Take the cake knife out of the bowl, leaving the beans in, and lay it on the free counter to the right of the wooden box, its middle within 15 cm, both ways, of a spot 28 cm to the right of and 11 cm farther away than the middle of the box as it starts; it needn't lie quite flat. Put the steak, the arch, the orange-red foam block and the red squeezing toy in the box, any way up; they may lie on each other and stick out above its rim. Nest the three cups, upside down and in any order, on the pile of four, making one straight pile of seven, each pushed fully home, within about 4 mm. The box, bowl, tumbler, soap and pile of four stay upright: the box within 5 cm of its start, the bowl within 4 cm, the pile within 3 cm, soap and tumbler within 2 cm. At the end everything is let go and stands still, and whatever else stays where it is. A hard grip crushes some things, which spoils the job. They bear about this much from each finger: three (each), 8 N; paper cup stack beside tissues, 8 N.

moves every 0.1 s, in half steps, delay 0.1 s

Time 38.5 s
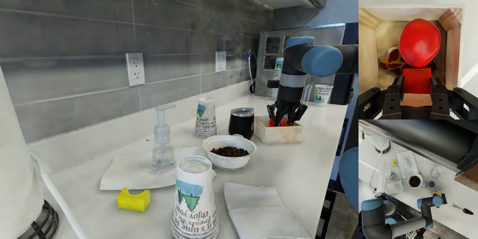C519 R593570421500600509600500503032

R500500500500500500516
R502500501500500500510
hold
hold
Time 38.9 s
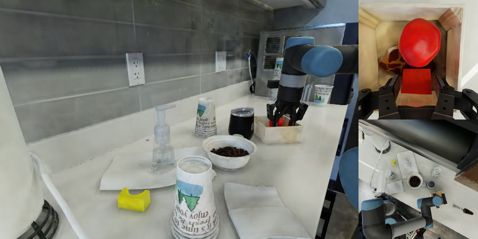C519 R593571421500600509600500502048

R499482502
R499444502
R499394497
R500360488
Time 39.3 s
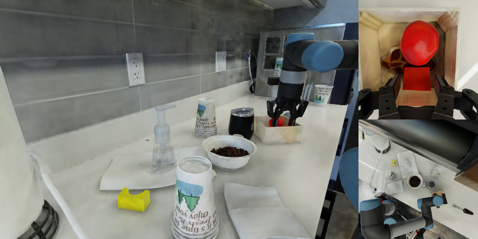C519 R593563421500600508600500502048

R498360480
R500398481
R500448488
R500484496
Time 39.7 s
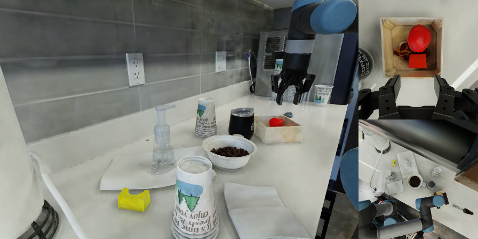C519 R593543418500600509600500502048

hold
hold
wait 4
R500500500500500500537
R500500500500500500537
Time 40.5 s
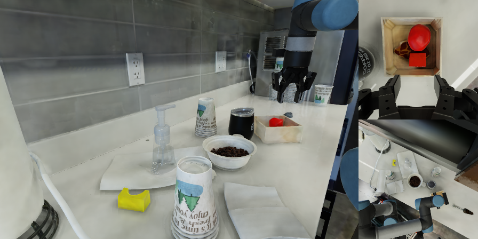C519 R593543418500600509600500502049

R500500500500500500536
R500500500500500500523
R500500500500500500511
hold
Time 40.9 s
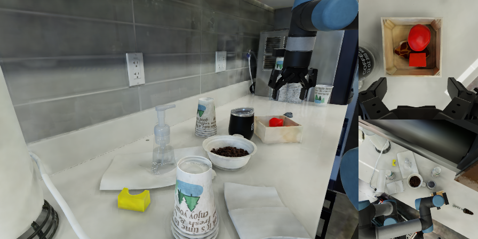C519 R593543418500600509600500502084

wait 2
R496500500500496500500
R484498499500488500500
R464496496498474499500
R443492490498462499500
R422492484497448498500
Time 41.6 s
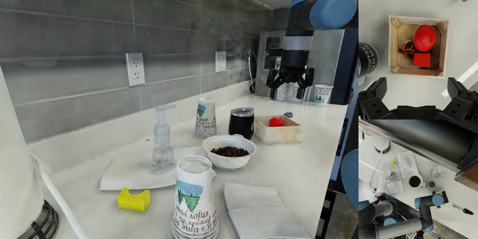C519 R588542417500600508599499515085

R408490477498438496500
R395488471498428496500
R383486461498420496500
R375484451498414496500
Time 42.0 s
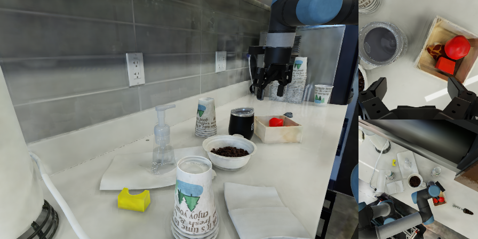C519 R570539412498600507584498554085

R368484440498408496500
R367484430498404496500
R367484418498400496500
R369484408499398494500
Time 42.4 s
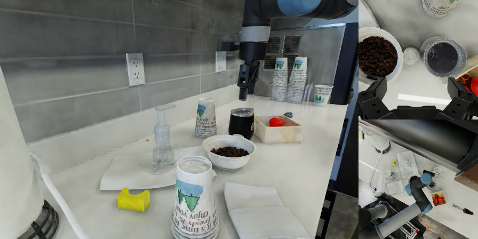C519 R546536400497600505539497592085

R374484399499398494500
R380484394498400496500
R391484388498404496500
R402486386499410497500
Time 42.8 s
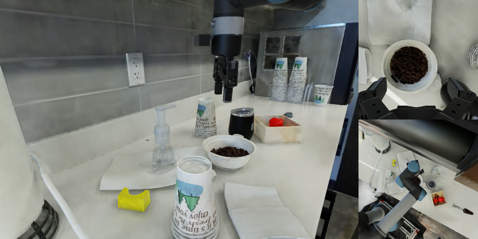C519 R525532381498600502478497597085

R413488386499414497500
R425488394499422497500
R437490401499430497500
R450492414499440497500
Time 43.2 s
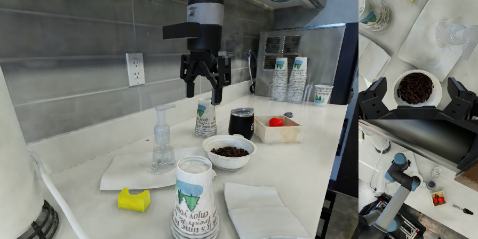C519 R511530362498600502434498575085

R462496426499450497500
R473496445499462497500
R484500466498478499500
R492502486498490499500
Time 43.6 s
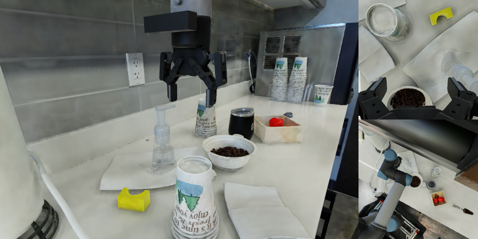C519 R505528351499600501417499556085

R498504496
hold
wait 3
R478522498500494500500
R426574489500480500500
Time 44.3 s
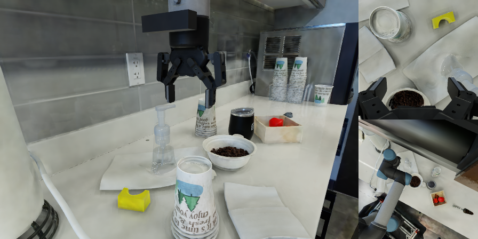C519 R504529351499600501416499554085

R369644472500462500500
R342696447499450497500
R356704432499450497500
R403654441499464497500
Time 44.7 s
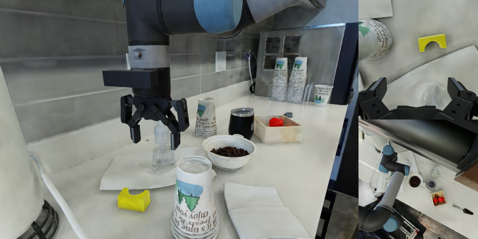C519 R480559343500600500405500530085

R454578468500482500500
R489520491
hold
hold
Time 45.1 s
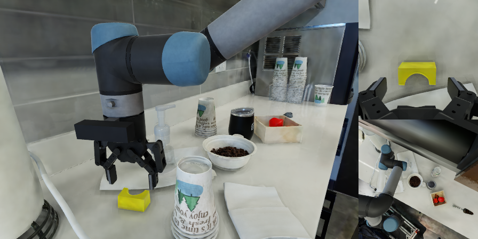C519 R474569339501600500403500523085

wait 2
R500518500
R499550497
R500566496
R500546496
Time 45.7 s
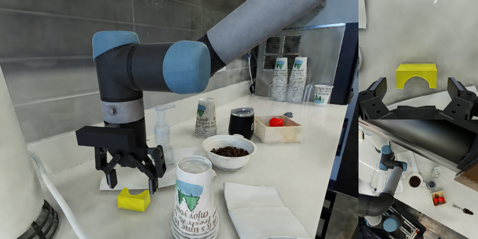C519 R474575339500600500403500523085

R502518497
R501504498
R503504499
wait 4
R500500500500500500460
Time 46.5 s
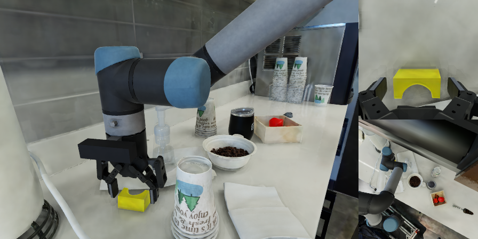C519 R474577338500600500403500523085

R500500500500500500460
R500500500500500500460
R500500500500500500460
R500500500500500500460
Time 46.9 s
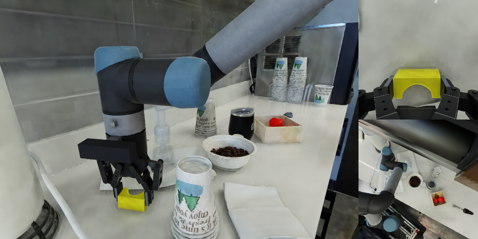C519 R474577338500600500403500523058

R500500500500500500460
R516484508500502500460
R558440525500506500490
R615388542500512500490
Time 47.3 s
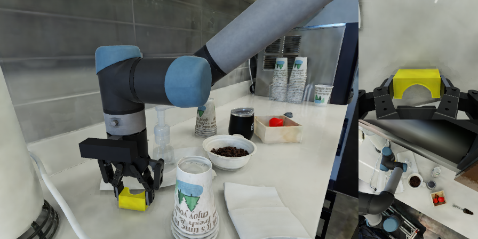C519 R477574340500600500403500524058

R661356545500518500490
R680362533500520500490
R665390517501518503490
R616432504501512503490
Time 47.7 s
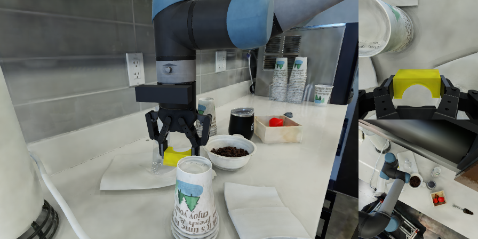C519 R507551346501600500406501535058

R554468501502506501490
R514490500
hold
hold
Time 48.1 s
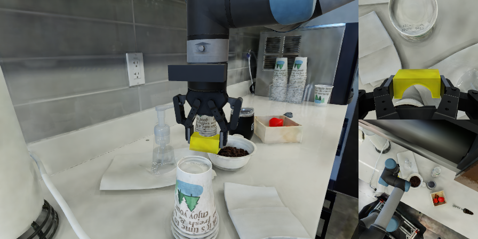C519 R514548346500600500407500537058

hold
R502496511499504502490
R510496540499514502490
R524494582500528500490
R542490624500542500490
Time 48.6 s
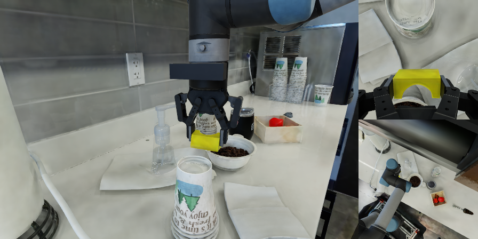C519 R515547352500600500410500544058

R563486658500552500490
R586484682500562500490
R611484691500568500490
R634484691500572500490
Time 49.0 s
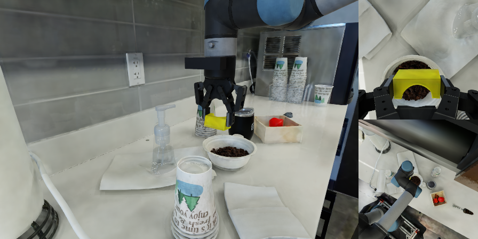C519 R530545382500600500432500573058

R655484681500572500490
R668484665500572500490
R673484642500568500490
R665486616500562500490
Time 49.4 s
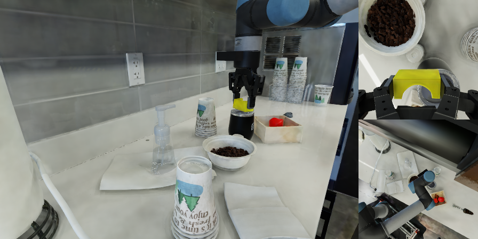C519 R559542412500600499470501595058

R646488587500552500490
R615492561500540500490
R574494537502524501490
R533496519500510500490
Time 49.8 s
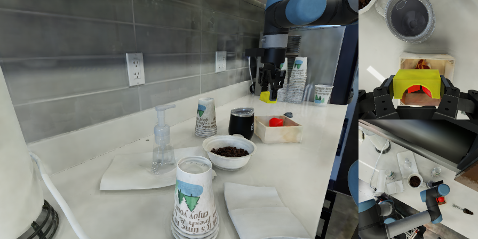C519 R581541425500600499497501600058

R507496507
R501498503
hold
hold
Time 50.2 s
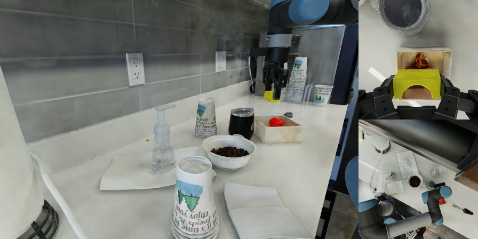C519 R582541425500600499497501600058

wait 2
R500518504
R499566516
R498624522
R500660519
R500656507
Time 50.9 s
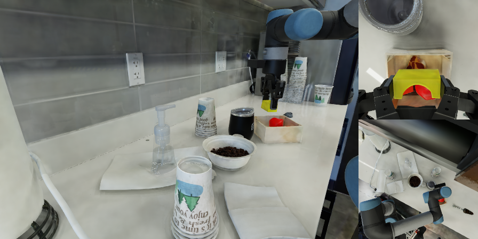C519 R582558429500600500497500600058

R501612498
R499556494
R500516496
R500504496
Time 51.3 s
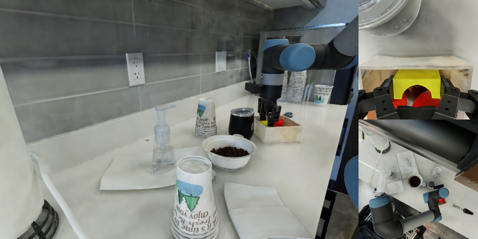C519 R582571429500600500497500600058

R500504496
R500504496
R499502497
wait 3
R500500500500500500514
R500500500500500500512
R500500500500500500512
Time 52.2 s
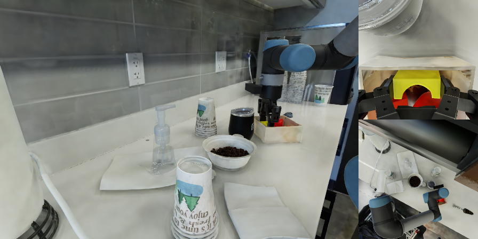C519 R582572429500600499497501600062

R500500500500500500508
hold
hold
R500484500
R500444500
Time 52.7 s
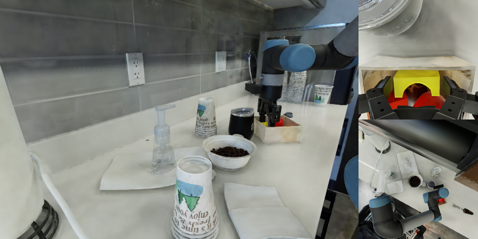C519 R582572429500600499497501600070

R499394497
R501358491
R501358484
R502394485
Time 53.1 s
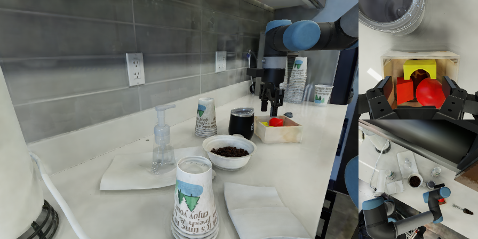C519 R582551427500600499497501600070

R500446493
R500482500
R501494503
R501494503
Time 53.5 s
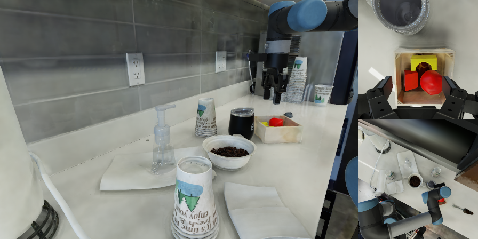C519 R582545425500600499497501600070

R501494503
R501494503
R499496502
hold
hold
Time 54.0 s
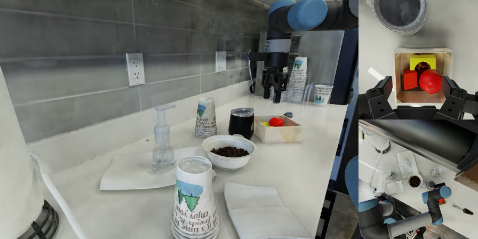C519 R582544426500600499497501600070

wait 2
R490500494501500503500
R461502475502498511500
R417506445503494521500
R374510411503490533500
R343510377499486542500
R327506348498484551500
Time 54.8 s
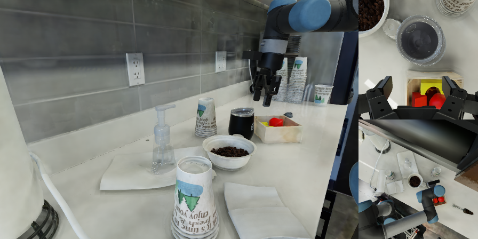C519 R563545412482598501492498600070

R320500320495480556500
R326492296493478560500
R343486277488476561500
R365480268484476559500
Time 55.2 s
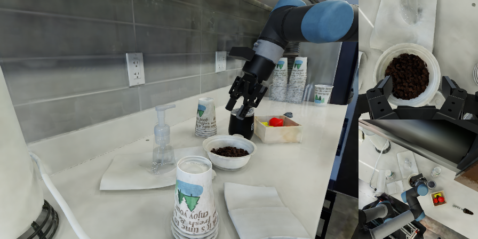C519 R531544378448585493480496598070

R392476271481474557500
R420474282481474552500
R448474302480476547500
R469478332482480536500
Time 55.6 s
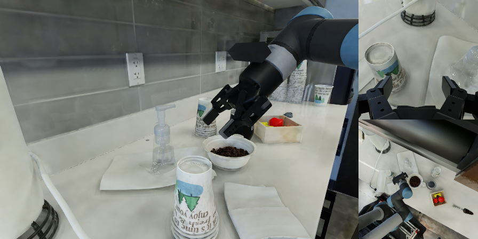C519 R515539339426562474466498594070

R484484372486484526500
R494492420490490515500
R497498463495496508500
R500502488
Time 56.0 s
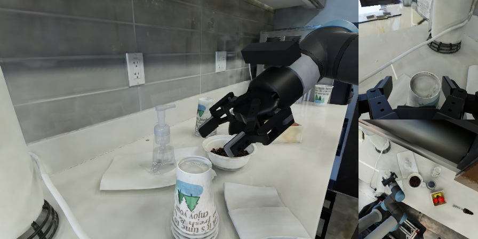C519 R513536322421550465459500591070

R500504496
R502504497
R501504498
R501506498
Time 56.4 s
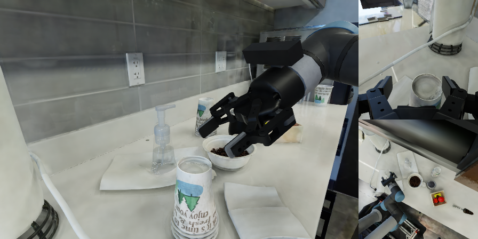C519 R513536322421550465459500591070

R501504498
hold
hold
hold
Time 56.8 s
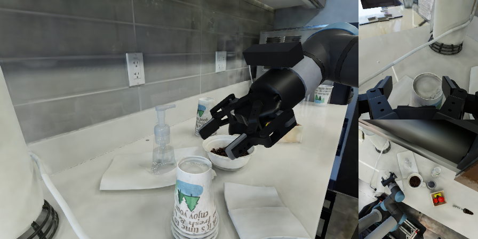C519 R513536321421550465459500591070

hold
R500500500500500500508
R500500500500500500508
R500500500500500500508
hold
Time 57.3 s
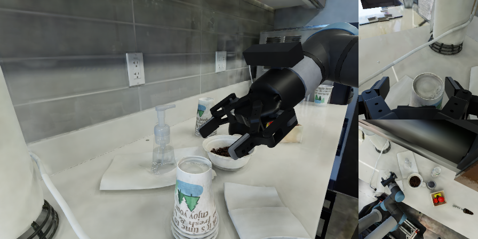C519 R513536321421550465459500591078

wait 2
R497502501
R491506504
R482514505501500498500
R474520507
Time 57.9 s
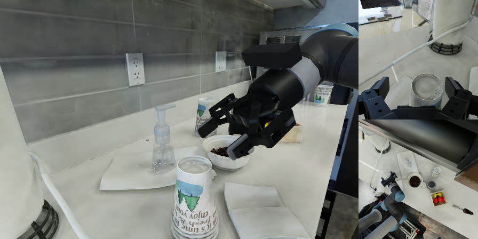C519 R511537322421550465459500591078

R468528506
R462534504
R460538500
R458540495
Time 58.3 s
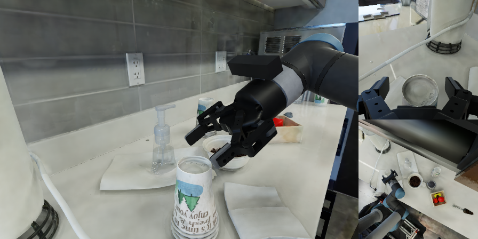C519 R505542323421550465459499591078

R461540490
R466538486
R472534485
R480526487
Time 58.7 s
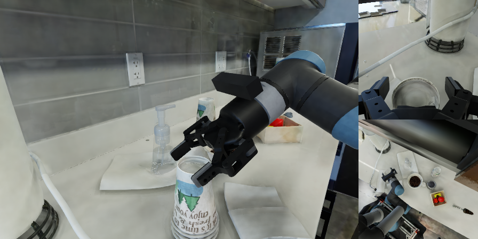C519 R499549321421550465459500591078

R486516491
R492506497
hold
hold
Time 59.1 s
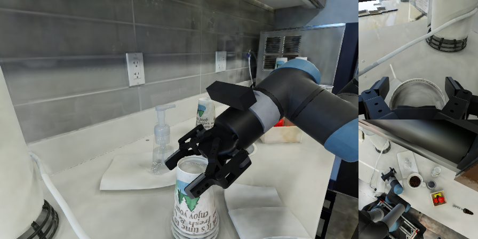C519 R497552320421550465459500591078

hold
hold
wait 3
R500500500499500502474
R500500500499500502474
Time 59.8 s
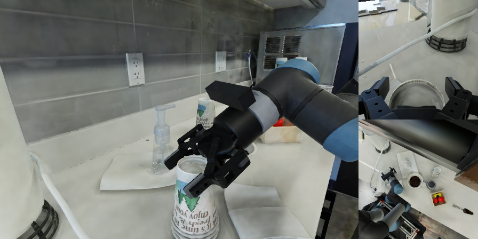C519 R497551320421550465459500591077

R500500500500500500475
R503500499500500500490
hold
hold
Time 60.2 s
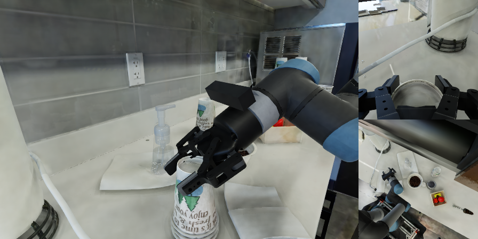C519 R497551320421550465459500591052

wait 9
R499496502
R496482502
R494462506
R494438506
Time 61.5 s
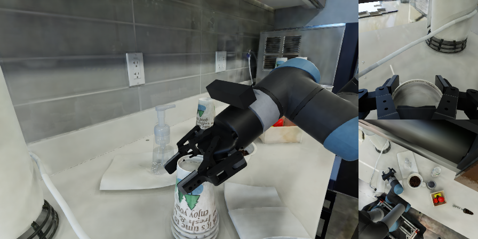C519 R497549320421550465459500591052

R496418507
R499400502
R506386494
R512378484
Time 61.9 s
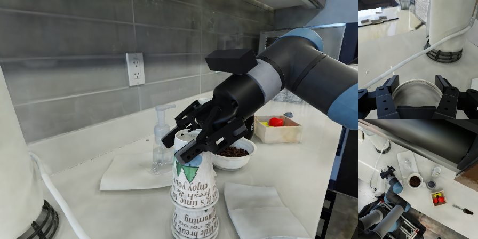C519 R497533320421550464459501591052

R520374475
R528376468
R535384460
R538398458
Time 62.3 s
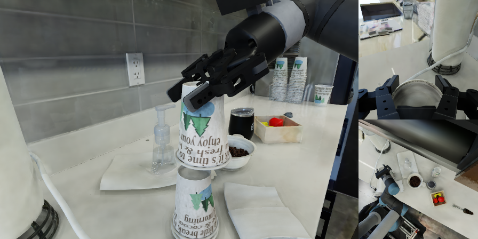C519 R502512315421550464459500591052

R537414460
R530434467
R518458478
R508480491
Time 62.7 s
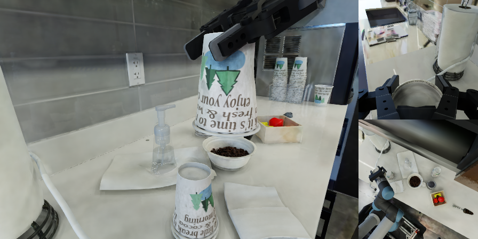C519 R507500308421550465459500591052

R502490497
R500494500
R500494500
R500496500
R500496500
hold
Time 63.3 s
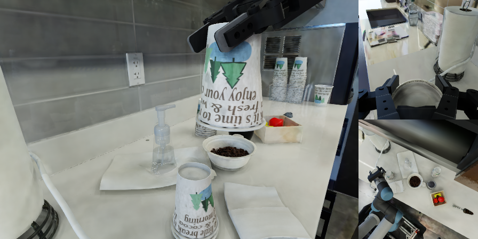C519 R508499308421550465459500591052

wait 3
R494498517501504498500
R477498563501512498500
R458498634499526497500
R447504708499540497500
